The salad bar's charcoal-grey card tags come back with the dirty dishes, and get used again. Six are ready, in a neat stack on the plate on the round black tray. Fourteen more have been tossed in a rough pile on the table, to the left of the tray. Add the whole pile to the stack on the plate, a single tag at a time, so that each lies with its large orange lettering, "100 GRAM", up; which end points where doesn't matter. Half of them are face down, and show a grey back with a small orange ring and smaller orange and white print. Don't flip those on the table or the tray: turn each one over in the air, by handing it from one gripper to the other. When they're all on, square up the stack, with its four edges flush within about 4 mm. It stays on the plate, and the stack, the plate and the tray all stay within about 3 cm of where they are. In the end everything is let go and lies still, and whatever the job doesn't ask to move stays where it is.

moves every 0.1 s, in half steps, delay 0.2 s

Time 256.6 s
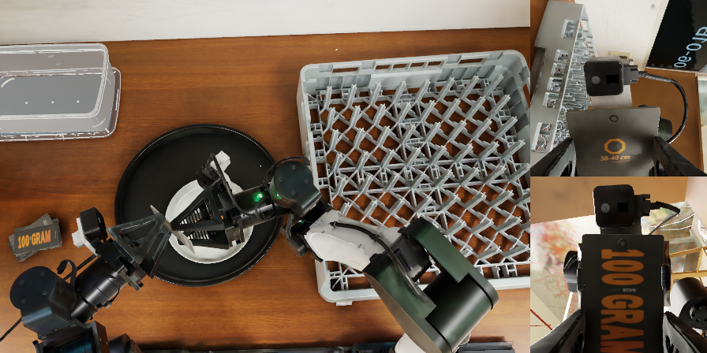C568 R457668294407494464500599484048 L454668299567509574500401512048

R500500500500500500507 L500502500500500500514
L498502499500500500512
L497500497504498501506
L494500495506496502500
R507502508500502500500 L487498494511490506500
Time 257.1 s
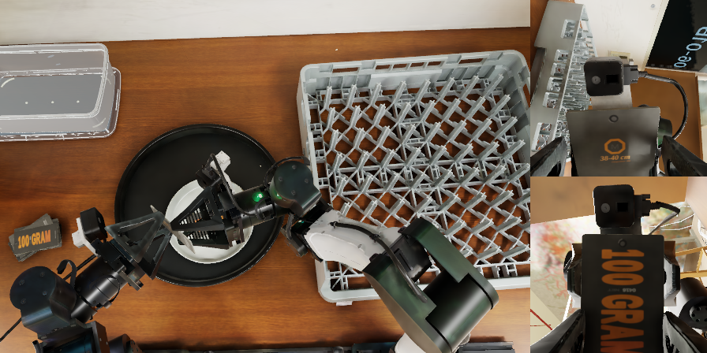C568 R457668294407494464500599484048 L454668299567509574500401512060

R511502514500506500500 L474500497514482508500
R507508529510512500500 L447502518499466507500
R501514540518516499500 L422508542485454506500
R493524559534524499500 L395506559474444507500
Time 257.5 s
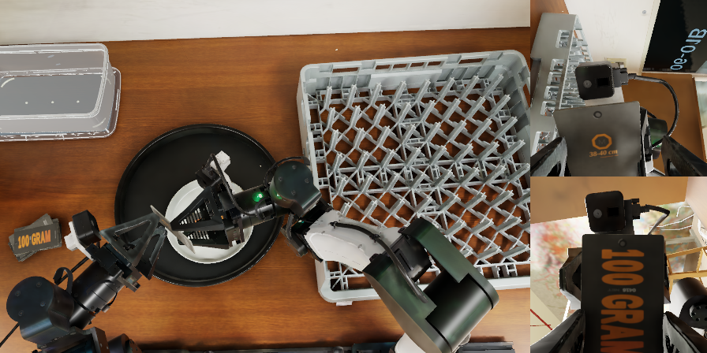C568 R457668294407494464500599484048 L451666299561507579502400508060

R487522574550530502500 L379504567470440512500
R483522581567530503500 L367516562465440515500
R485530586574530501500 L361526555459440519500
R489538584579526494500 L357536544455444520500
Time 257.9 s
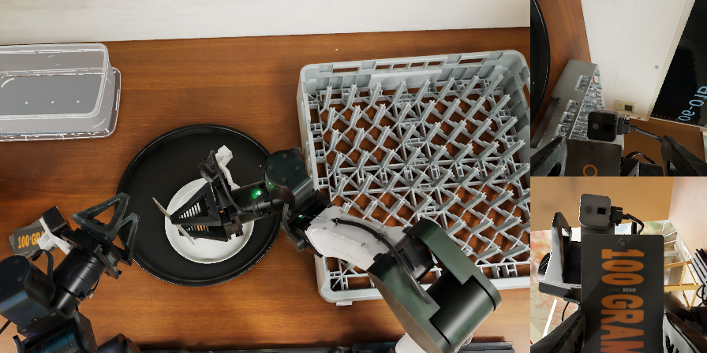C568 R455673301404503472504600498048 L435668309537525589498404528060

R490550582581524489500 L357542534454448522500
R495558576583518483500 L359552522450454524500
R499562574584512478500 L362558512447458524500
R506568569583504474500 L364562500446464523500
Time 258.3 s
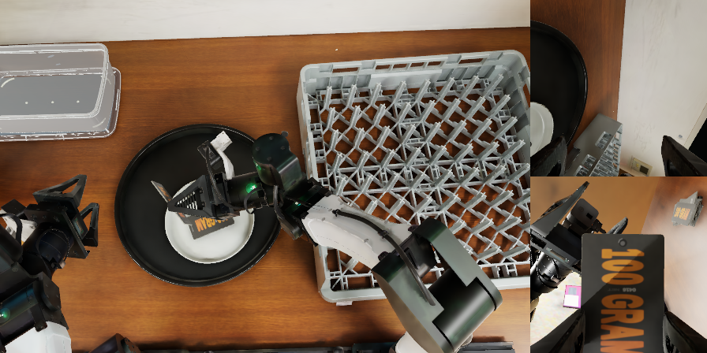C568 R453678309403517484511594532048 L414675315512552584492416553060

R510572564585498471500 L365566489444466522500
R516572557583490467500 L371570478440472521500
R521574550582486466500 L376572472438476519500
R526572544580478464500 L378576460437482518500
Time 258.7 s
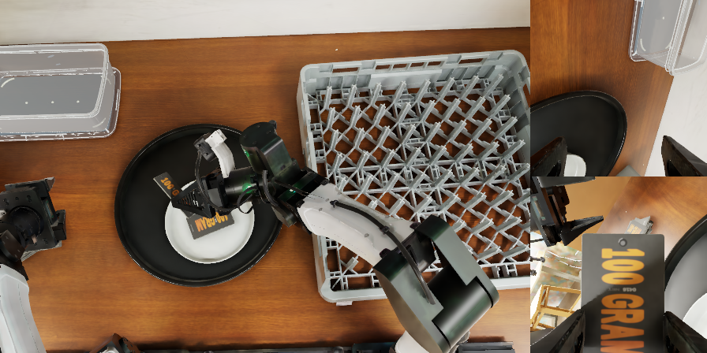C568 R454687315407537492524573564048 L395688316497578562485438577060

R531572538575472461500 L380578452435484517500
R535570530571464460500 L388576448439488515500
R538566526568458460500 L395574449442492512500
R542562518563450461500 L414570454452494505500
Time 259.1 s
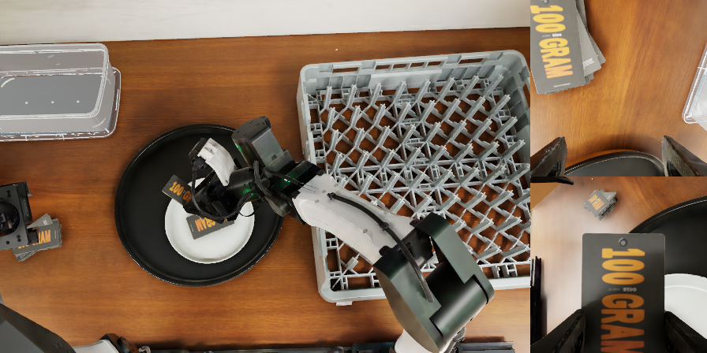C568 R459696317418557496524542587048 L378702312491594532480467592060

R544560512558446460500 L428566462462496503500
R543556507553440463500 L455560469471498497500
R544554500549436465500 L475556474478498495500
R539550493541438469500 L490548477482498493500
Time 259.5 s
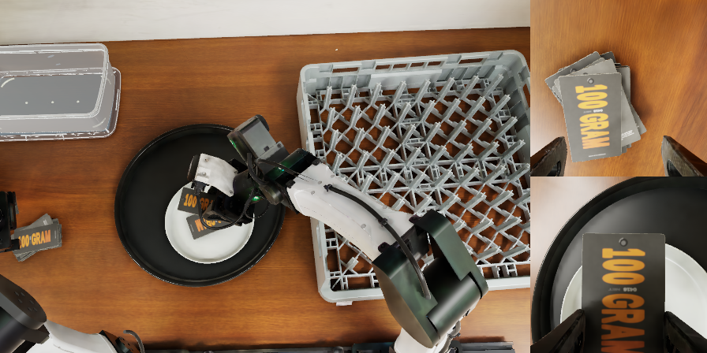C568 R466702316433574493505513599048 L367714308491599511478488597060

R536546490533440472500 L496540476485498493500
R523542485522448476500 L507532485491498492500
R512540482515456481500 L516528493495498491500
R504542488506472487500 L516522493495498491500
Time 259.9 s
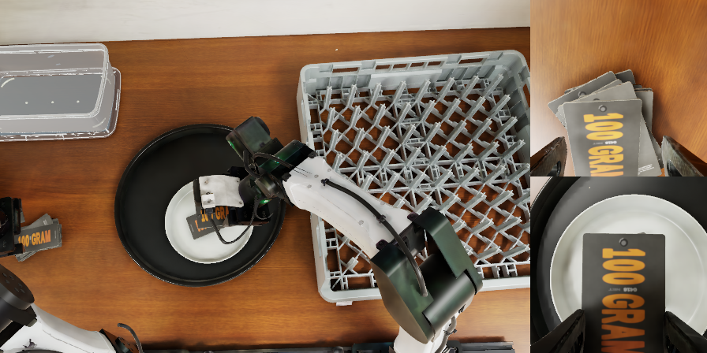C568 R472706313448585489476498597048 L367721306496600504478495598060

R505546494499486489500 L513520490495496491500
R504540498495494491500 L510516490495496493500
R504534498492498494500 L508512493498496496500
R503528497492500494500 L508508493
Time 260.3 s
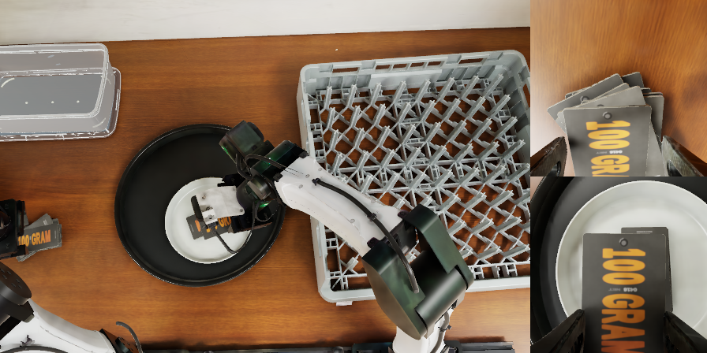C568 R473709312454588487464494593048 L368723306498600502478497598060

R503526497494500495500 L509508492498496496500
R503524497493500497500 L510508490497496495500
R501524496493500497500 L510508490497496495500
R500520497493500497500 L506508492
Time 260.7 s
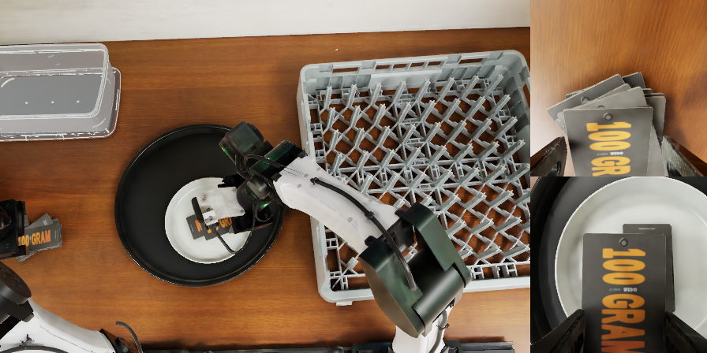C568 R473710312454588487464495593048 L368723306498600502478497598060

R500510497 L506508492
L506508492
L505506494
L505506494
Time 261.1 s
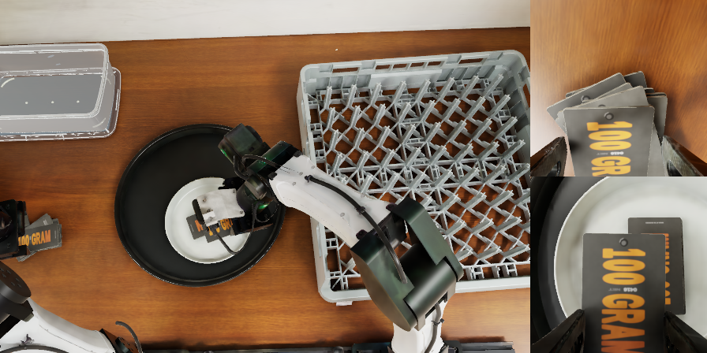C568 R473712311456589485463498593048 L368723306498600502477498597060

L504504495
L504504495
hold
hold
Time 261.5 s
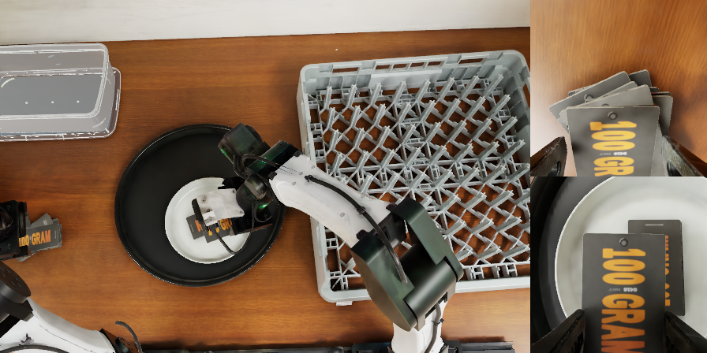C568 R473712311456588484463498593048 L369723305499600501477498597060

hold
hold
R496502505 L500500500500500500484
R491504508 L500500500500500500484
R476512517503498497500 L500500500500500500492
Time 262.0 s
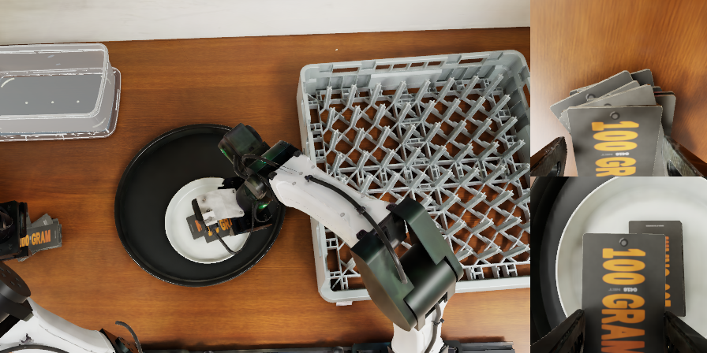C568 R473712311455588484463498593048 L369724305500600502477498597052

R466518524
R455530528502496494500
R455538528503494493500
R472542516502496491500 L500500500500500500507
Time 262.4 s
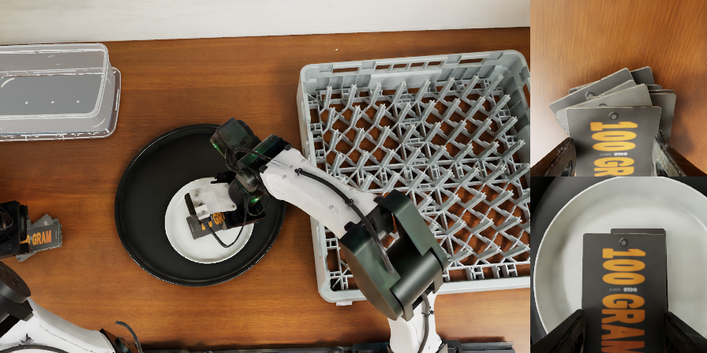C568 R467714315456588484462498593048 L369724305500600502477498597048

R491542505500498490500
R500532500500498490500
R501524498501498493500
R501516498502498494500
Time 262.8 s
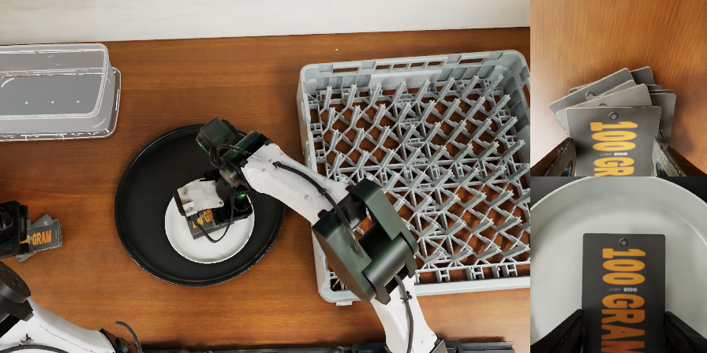C568 R464720317459589481461501592048 L369724305500600502477498597048

R501510498
R500508500
R500508500
R501508498
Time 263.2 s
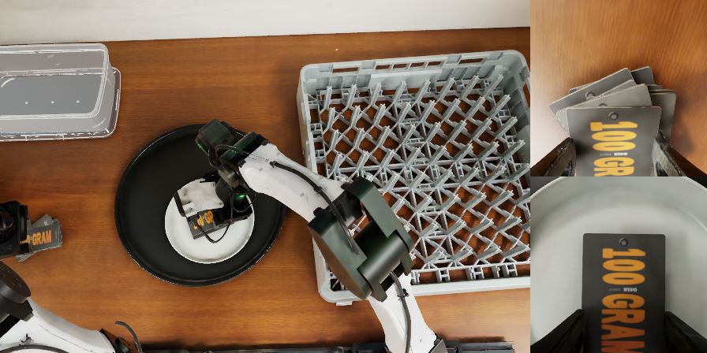C568 R464721317460590481461502592048 L369724305500600502477498597048

R501506498
R503504500
R503504500
hold
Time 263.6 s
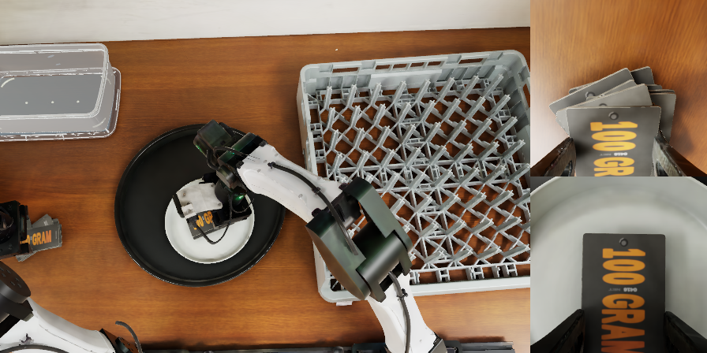C568 R464722317461590482460501592048 L369724305500600502477498597048

hold
hold
R501502498498500499519 L500490500503500503500
R501502498498500499519 L499480502503500505500
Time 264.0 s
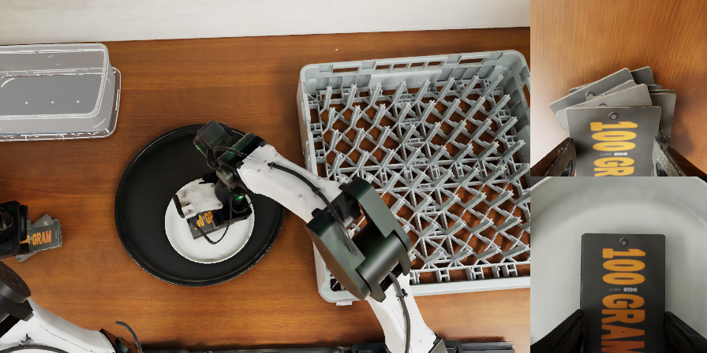C568 R464722317461591482460501592048 L369724305500600502477498597048

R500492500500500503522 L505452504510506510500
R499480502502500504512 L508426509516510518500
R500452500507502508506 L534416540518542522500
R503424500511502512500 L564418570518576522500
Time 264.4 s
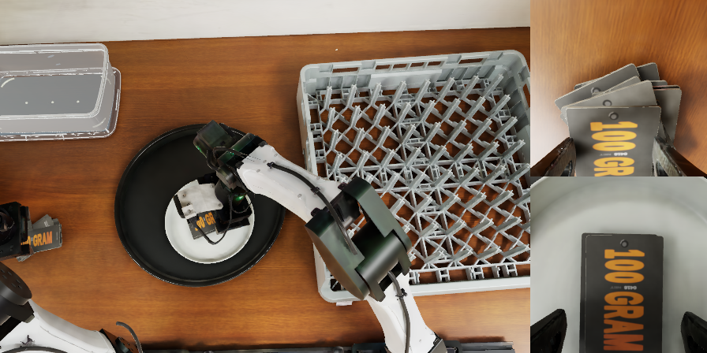C568 R464722317462591482460501592078 L371721304499600503477497597048

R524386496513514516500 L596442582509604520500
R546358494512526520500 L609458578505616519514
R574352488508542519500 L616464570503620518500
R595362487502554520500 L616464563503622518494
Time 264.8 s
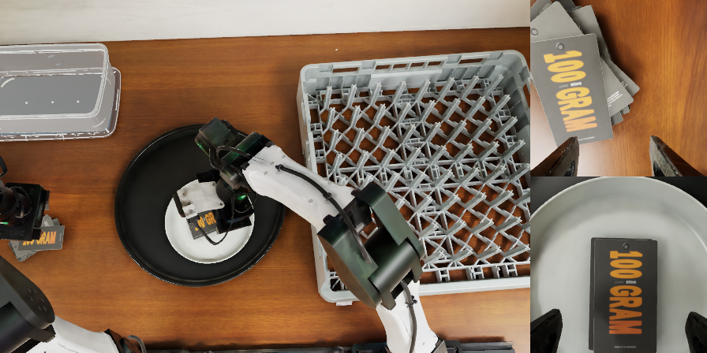C568 R466711315457589487462495592078 L385713316494599511522490597052

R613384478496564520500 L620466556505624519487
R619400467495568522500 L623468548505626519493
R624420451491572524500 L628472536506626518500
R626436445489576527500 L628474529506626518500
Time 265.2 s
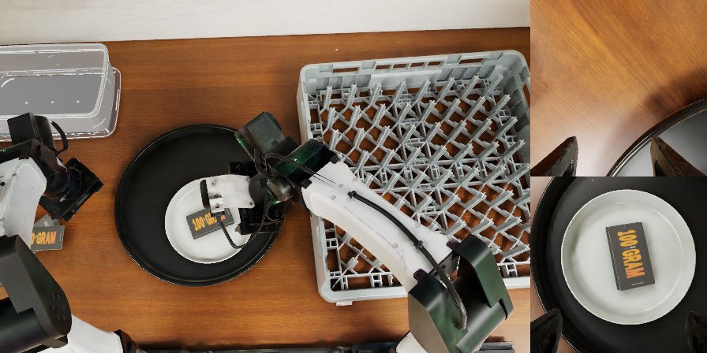C568 R482691311447585503489490599078 L407712326497599514576493565046

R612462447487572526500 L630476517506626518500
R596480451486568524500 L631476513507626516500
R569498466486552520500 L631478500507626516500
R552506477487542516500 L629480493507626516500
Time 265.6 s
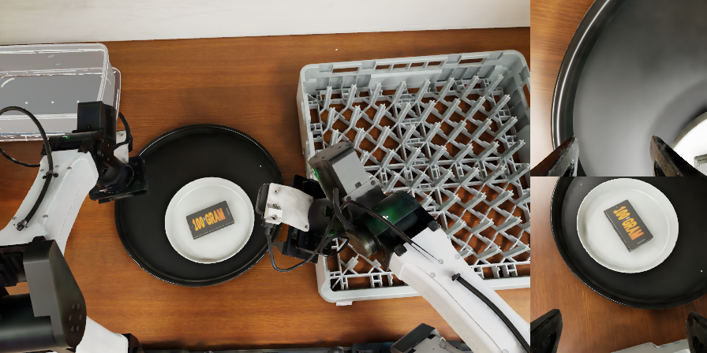C568 R501682301440577520524493597078 L431712329501599514600498505046

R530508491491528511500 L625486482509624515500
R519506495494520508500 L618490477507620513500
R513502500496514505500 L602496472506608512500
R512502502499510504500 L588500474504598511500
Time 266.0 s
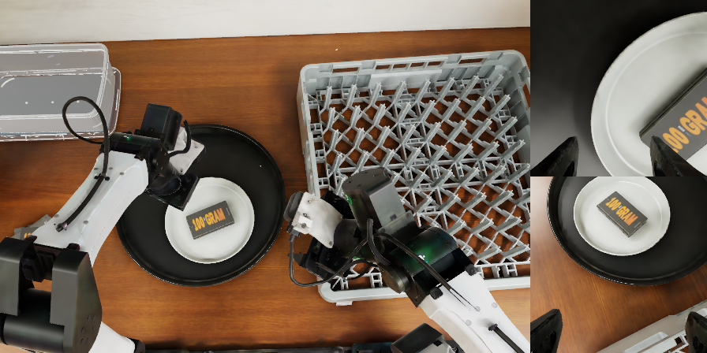C568 R506682298439575525538499593078 L453712325505599512582503444046

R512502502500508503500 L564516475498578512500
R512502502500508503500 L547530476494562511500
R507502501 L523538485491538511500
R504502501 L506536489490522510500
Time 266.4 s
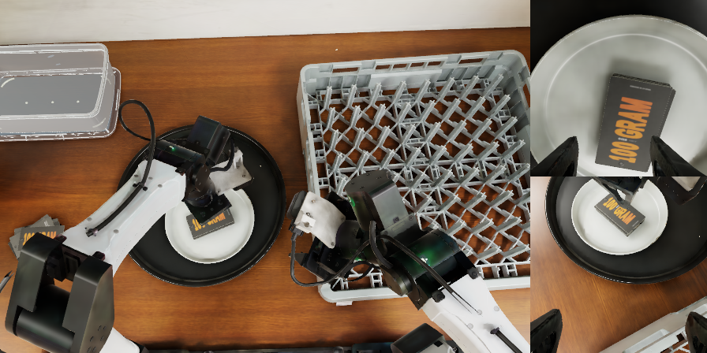C568 R507683298439575527541500591078 L466715320505600507551504414046

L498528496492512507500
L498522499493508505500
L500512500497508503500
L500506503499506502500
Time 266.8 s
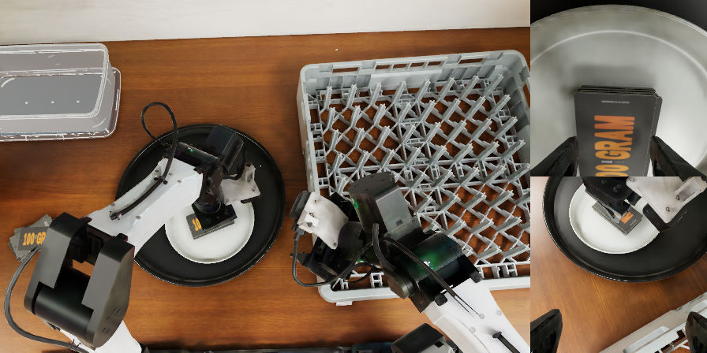C568 R507683298439574528542501591078 L466721318501600500545500410046

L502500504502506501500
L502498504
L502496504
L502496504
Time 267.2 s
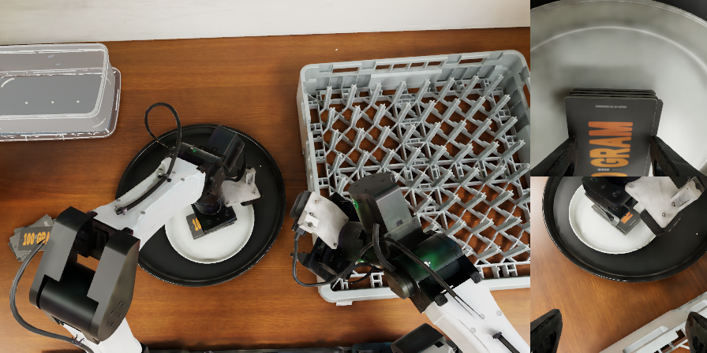C568 R508683298439574528542501591078 L466723317500600499544499410046

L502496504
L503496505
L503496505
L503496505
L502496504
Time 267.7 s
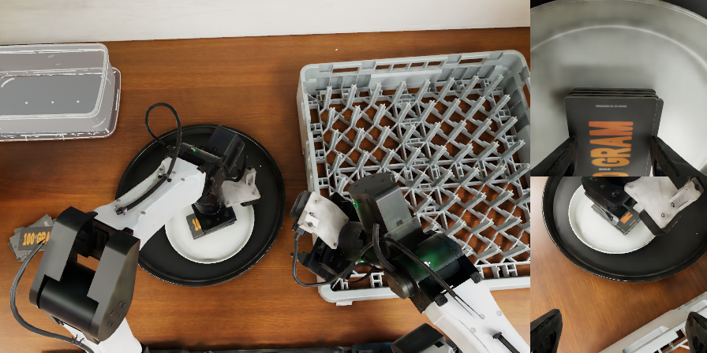C568 R508683298439574528542501591078 L466723317499600499542499409046

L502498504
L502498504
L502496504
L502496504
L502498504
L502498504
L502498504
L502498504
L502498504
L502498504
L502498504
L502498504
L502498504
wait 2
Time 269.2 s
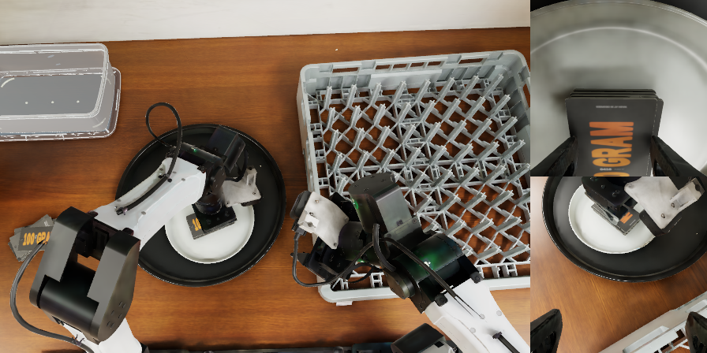C568 R508683298439574528542501591078 L466722318499600499542500409046

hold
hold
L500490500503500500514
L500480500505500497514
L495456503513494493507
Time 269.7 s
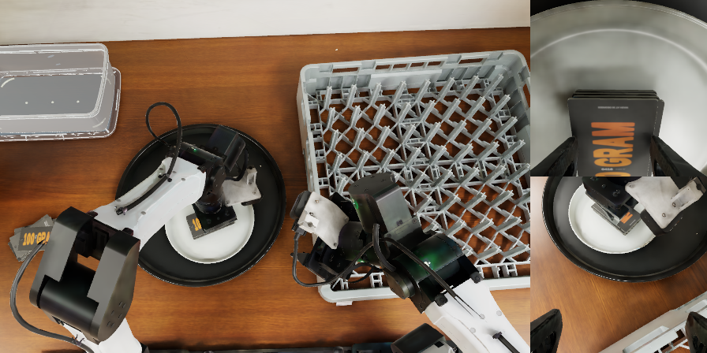C568 R508683298439574528542501591078 L466722318499600500542500409053

L489430507522490489500
L452426521523456488500
L415444529516424487500
L377472532506396487500
